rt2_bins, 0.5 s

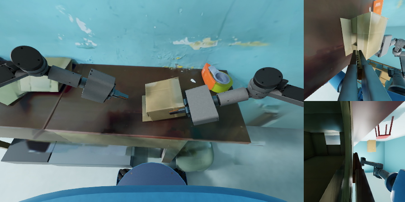R 394 -83 86, -5 91 -40, -100 -5 2, 2. L 453 109 103, 0 -83 -55, 0 -55 83, 0. Base. Head 0 57. Camera 148 0 545, 54 0 -84, -1 -100 0

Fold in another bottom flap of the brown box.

0 134 131 138 99 125 142 255 128 130 148 159 127 128 255 128 128 128 128 129
